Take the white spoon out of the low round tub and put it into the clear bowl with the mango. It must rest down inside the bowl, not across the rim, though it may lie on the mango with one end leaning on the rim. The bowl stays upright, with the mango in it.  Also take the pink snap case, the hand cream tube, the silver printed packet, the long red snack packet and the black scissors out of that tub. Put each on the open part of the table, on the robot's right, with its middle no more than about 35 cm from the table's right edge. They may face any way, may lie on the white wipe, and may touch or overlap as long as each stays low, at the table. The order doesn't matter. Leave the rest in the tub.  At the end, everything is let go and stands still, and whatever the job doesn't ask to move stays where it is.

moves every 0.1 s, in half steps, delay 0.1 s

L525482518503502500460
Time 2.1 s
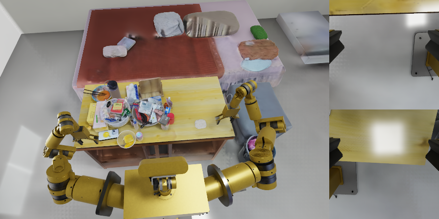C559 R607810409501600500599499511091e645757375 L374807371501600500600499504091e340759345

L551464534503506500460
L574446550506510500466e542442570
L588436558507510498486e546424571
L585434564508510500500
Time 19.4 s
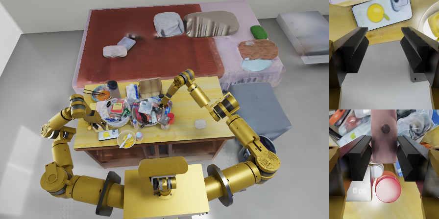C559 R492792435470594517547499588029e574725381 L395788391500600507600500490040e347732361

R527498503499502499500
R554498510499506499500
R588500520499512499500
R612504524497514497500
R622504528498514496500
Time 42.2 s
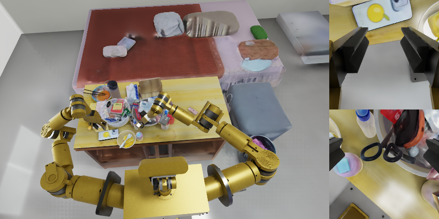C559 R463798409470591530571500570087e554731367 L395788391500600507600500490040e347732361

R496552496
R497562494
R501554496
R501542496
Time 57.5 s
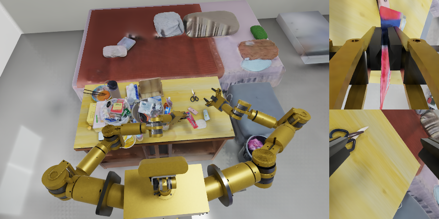C559 R583792464477553582558440555078e668735365 L545801417555569546560428536007e427745359

L549620489504500487494
L534622491501498493494
L514598494e516534468
L503574491e508518483
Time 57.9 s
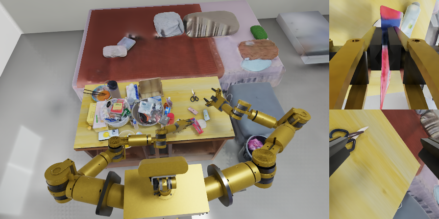C559 R583792464477553582558440555078e668735365 L553824415559564548554424535006e431758351

L497534500
L500510497
hold
hold
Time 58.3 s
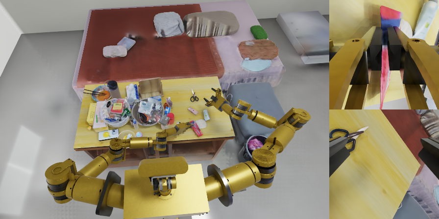C559 R583792464477553582558440555078e668735365 L553828416559564549555424535006e432759349

hold
hold
L500500500500500500516
L500498500500500500516
L500498500500500500512
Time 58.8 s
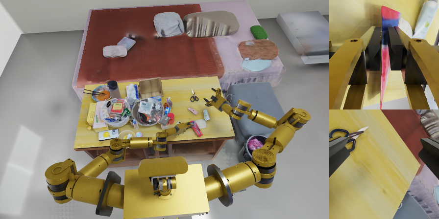C559 R583792464477553582558440555078e668735365 L553828416559564549555424535018e432759349

hold
hold
hold
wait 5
L480476484
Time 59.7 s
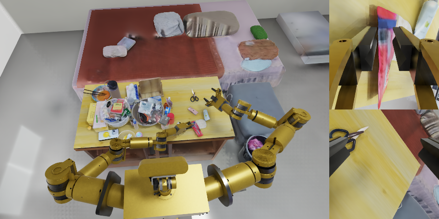C559 R583792464477553582558440555078e668735365 L553828416559564548555424535020e430759350

L459452467
L460416473497496506500
L467392480495494514500
L471374490493492516500
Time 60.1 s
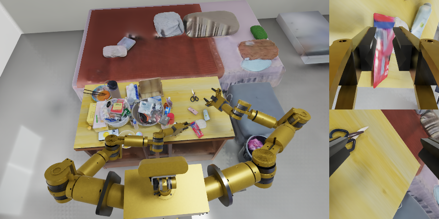C559 R583792464477553582558440555078e668735365 L544814409553570548558429539020e426753356

L469370498492488514500
L442390514490486513500e504394531
L420412524488484510500e477410536
L397436543490482507500
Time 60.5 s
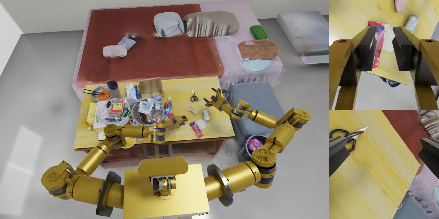C559 R583792464477553582558440555078e668735365 L531793410540580546561440551020e427735362

L390456547490482505500
L384472547486480503500
L381474550486480503500
L381474547487480505500
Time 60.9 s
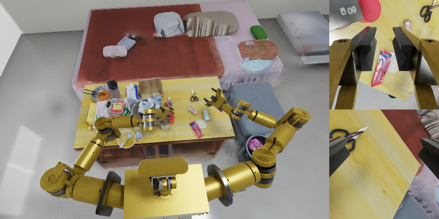C559 R583792464477553582558440555078e668735365 L507786419531585543555448565020e415727368

L383474546487480505500
L384476550487480505500
L384478553487478505500
L386484557489474503500
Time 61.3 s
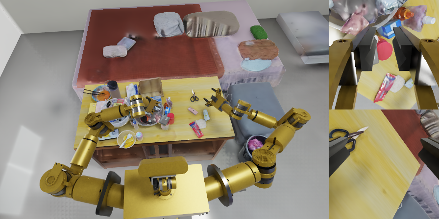C559 R583792464477553582558440555078e668735365 L482782428521590537547457577020e405723372

L387490561489472503500
L392498565489472503500
L395504571489468503500
L407526566489470503500
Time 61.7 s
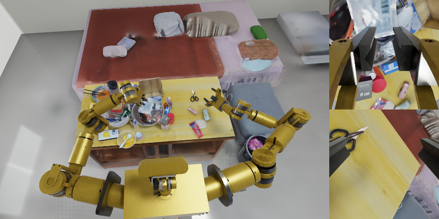C559 R583792464477553582558440555078e668735365 L459781442511594533529465589020e400719373

L418544563492474503500
L453562538496486502500
L486570515
L496546504
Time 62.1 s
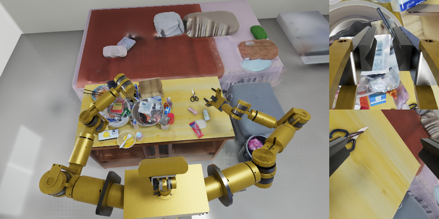C559 R583792464477553582558440555078e668735365 L449792451507595531520468593020e401720373

L496516499
hold
hold
hold
L500518497500500500480
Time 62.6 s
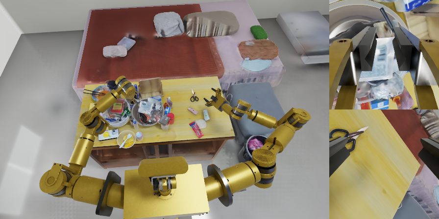C559 R583792464477553582558440555078e668735365 L448794451507595530520469593020e400723373

L497534494500500500480
L494550495500500500491
L494560495
L503550494
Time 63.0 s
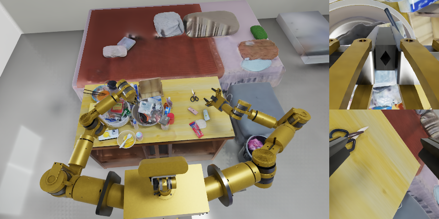C559 R583792464477553582558440555078e668735365 L448803451507595531520468593000e398728372

L508534497
L515516492
L518506484
L518502484
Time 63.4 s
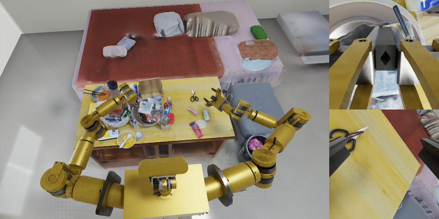C559 R583792464477553582558440555078e668735365 L450807449507595531519468593000e399731372

L518502484
L518500484
L518500484
L511500491
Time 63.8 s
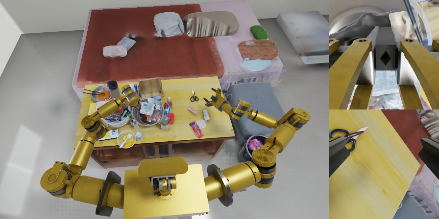C559 R583792464477553582558440555078e668735365 L454807446507595531519468593000e399732372

L503502497
hold
hold
R471496478503496494460 L494474500
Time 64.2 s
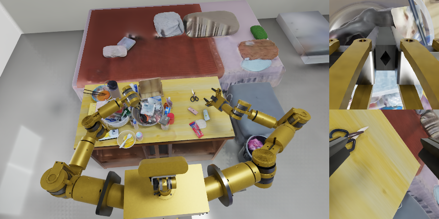C559 R583792464477553582558440555078e667736367 L454807446507595531519468593000e399730372

R441492455504494490460 L489448503
R408486438504488487466 L486414492
R393482427504484484486 L484392474
R385474427507484484500 L468400459499506501500
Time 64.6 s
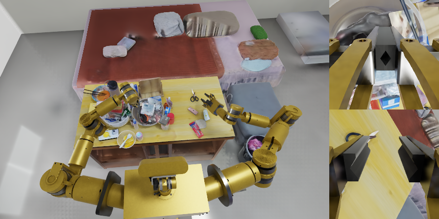C559 R571792454479554581551435557034e658735373 L452795443506595530520469593000e397726373

R383462431511482483500 L449416443496514504500
R379464427509482481500 L427452434496520507500
R382468427508482480500 L414482430493526510500
R376480424507482484500 L406504428490528510500
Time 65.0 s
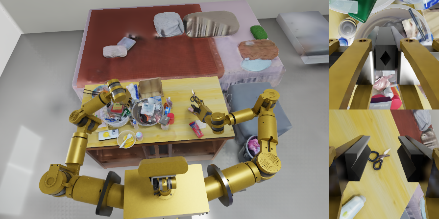C559 R547786437478553582534426557033e627721387 L437781427504597525536476590000e383721373

R379484427508484483500 L402510429490526510500
R376492430507484481500e336488494 L403514428490528510500
R371496433507484481500e342486481 L406514428490528510500e430532481
R371494444511486480500 L403516428490528513500e434532479
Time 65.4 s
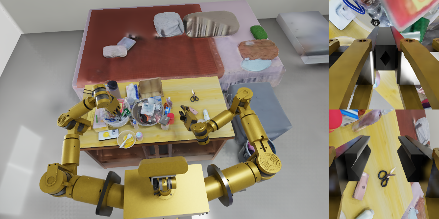C559 R527785425478552582520420556033e599720388 L420783413501598518555485582000e369725371

R370502446508486480500 L406518425490528513500
R371506453508488480500 L413514432490526510500
R371508459511488480500 L419512437492524509500
R377522461511488480500 L438510452495516506500
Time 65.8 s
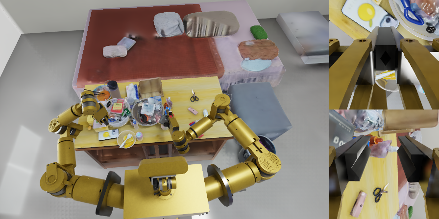C559 R498785416480549585499413550033e569723377 L399787395495599510574497567000e355730366

R380534464509490481500e409558425 L454508467496510504500
R415568488504494490500e447584445 L477504484497506503500
R449606507 L494500497
R478588535 Le490488496
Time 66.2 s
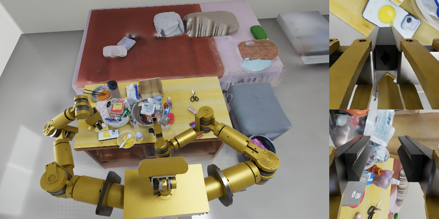C559 R480794414479546586491411545033e556732367 L393788391493599508577500564000e350731363

R489558547e513554493 Le490486496
R497524533e510534498 L496498502
R507516507
hold
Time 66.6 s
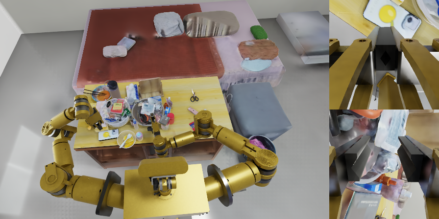C559 R478804422480547586490411545033e557742365 L393788391493599508577500564000e349730362

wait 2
R493512516
R488524533
R490530543
R490530546e502532489
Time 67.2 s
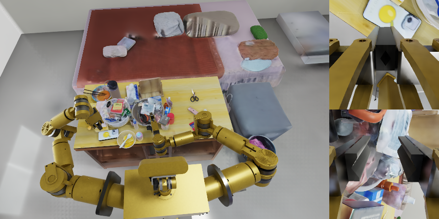C559 R475808428479547586490412546033e557744364 L393788391493599508577500564000e349730362

R494522533e504532487
R500522517
R500510508
R503502503
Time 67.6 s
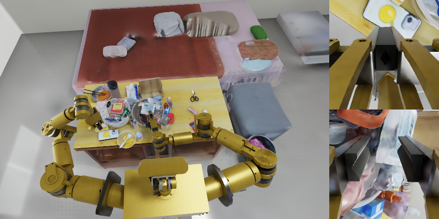C559 R473811432479547586490412546033e557748363 L393788391493599508577500564000e349730362

hold
hold
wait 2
R500500500501500499467
R500500500501500499467
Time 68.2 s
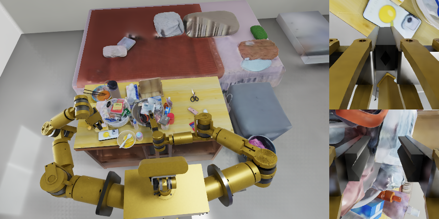C559 R474811433480547586490412546021e557748363 L393788391493599508577500564000e349730362

R499502499500500500479
R500502500500500500491
R500500500500500500492
R500500500500500500492
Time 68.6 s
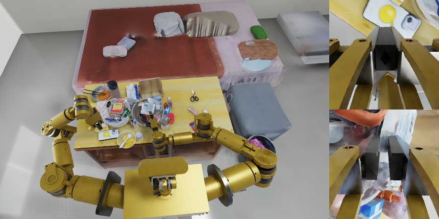C559 R474811433480546586490411545009e557748363 L393788391493599508577500564000e349730362

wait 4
R500488500
R500476500
R500472500
R500470503
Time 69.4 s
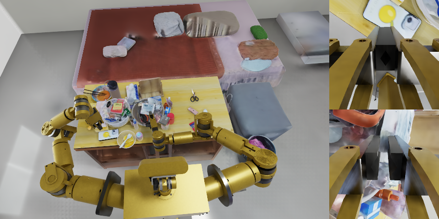C559 R474808432480547586489412546008e558747364 L393788391493599508577500564000e349730362

R500462503e507502507
R501450501e510500510
R510438498
R513424498
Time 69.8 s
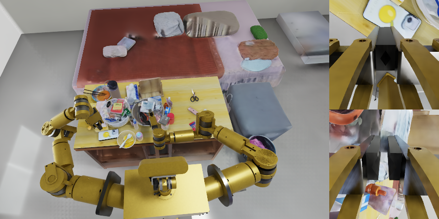C559 R475798431480547586489412546008e559744366 L393788391493599508577500564000e349730362

R509428503
R509440503
R506468503
R500488503e503506500
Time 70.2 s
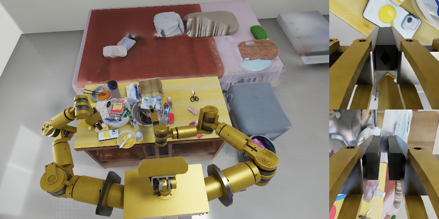C559 R476786432479547586490412545008e560739369 L393788391493599508577500564000e349730362

Re500510497
hold
hold
hold
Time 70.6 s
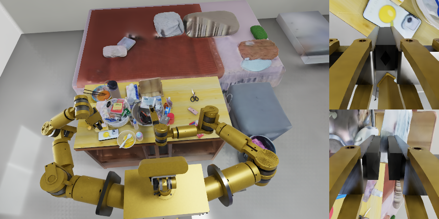C559 R476786431479547586490412546007e563739371 L393788391493599508577500564000e349730362

R530498509
R558496517500496500493
R593496530500494500493
R620490539500496500493
R633492543501496499493
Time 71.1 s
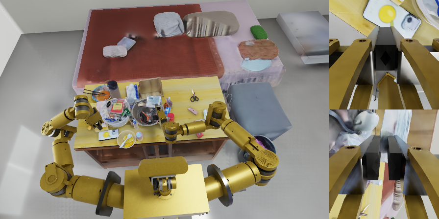C559 R493785435475548585488412546007e579739379 L393788391493599508577500564000e349730362

R631494544501496499493
R634498544
R636500546500500500493
R633508543497500500493
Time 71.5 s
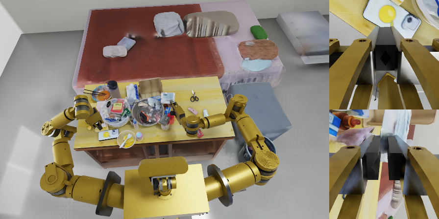C559 R519785443473548584486412545007e607736387 L393788391493599508577500564000e349730362

R639512545496504499493
R639516545497504497494
R637518547497506497494
R636522543494506497494
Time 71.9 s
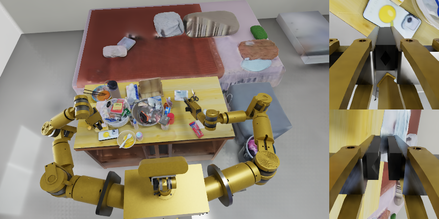C559 R545789451473551582486414548007e635731385 L393788391493599508577500564000e349730362

R633520543494506497494
R637520544496506496494
R636522543497506497494
R633534543496508499494
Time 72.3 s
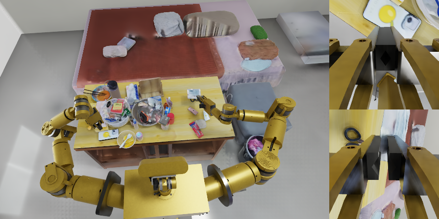C559 R569793458475554580485416552007e658727375 L393788391493599508577500564000e349730362

R628548539493506496494
R610572532491504497494
R593592527491506497494
R561610514491504495494
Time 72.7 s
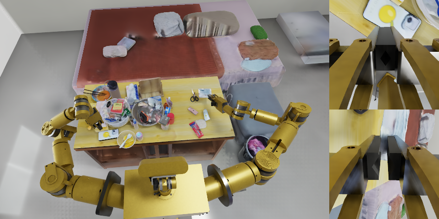C559 R591807466478559578485419557007e669726366 L393788391493599508577500564000e349730362

R531614508491500497494
R516592501493500499494
R513568498
R504536498
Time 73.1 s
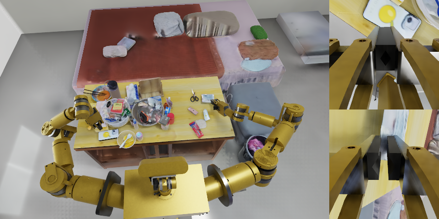C559 R597826467479562576484422560007e668731366 L393788391493599508577500564000e349730362

R500514497
hold
hold
hold
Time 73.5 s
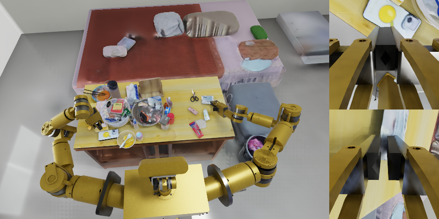C559 R597828467479562575484422560007e667733367 L393788391493599508577500564000e349730362

hold
R500500500499500499514
R500500500499500499512
R499498499500500500509
R500498500
hold
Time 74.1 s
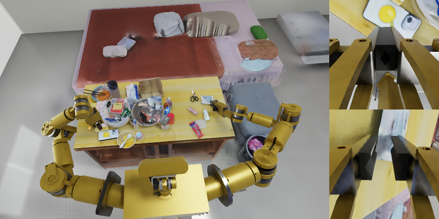C559 R596828467479563575484422561016e667733367 L393788391493599508577500564000e349730362

hold
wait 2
R505484480
R512466461
R513430460
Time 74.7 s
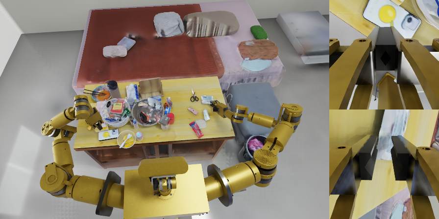C559 R597825463479563575483422561016e670730364 L393788391493599508577500564000e349730362

R513400460
R512390473
R511394483
R508416488
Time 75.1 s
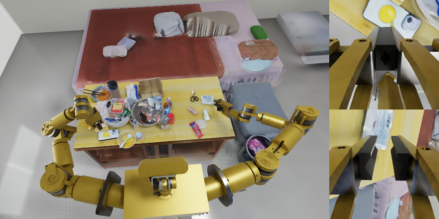C559 R599805455480564574483423561016e676722358 L393788391493599508577500564000e349730362

R507436493
R503466497
R500488503
hold
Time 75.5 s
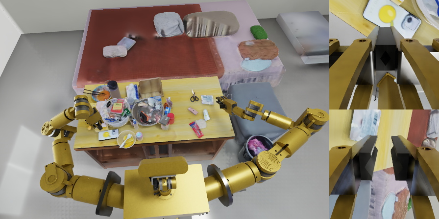C559 R600797454480563575484422561016e679719355 L393788391493599508577500564000e349730362

hold
hold
hold
hold
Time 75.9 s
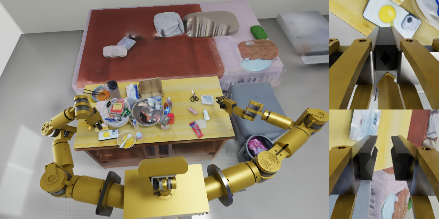C559 R600797454480563575484422561016e679719355 L393788391493599508577500564000e349730362

hold
hold
hold
hold
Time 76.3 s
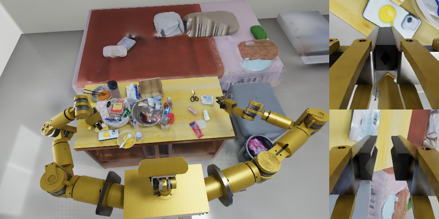C559 R600797454480563575484422561016e679719355 L393788391493599508577500564000e349730362

hold
hold
hold
hold
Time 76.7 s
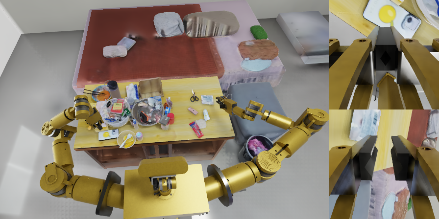C559 R600797454480563575484422561016e679719355 L393788391493599508577500564000e349730362

done
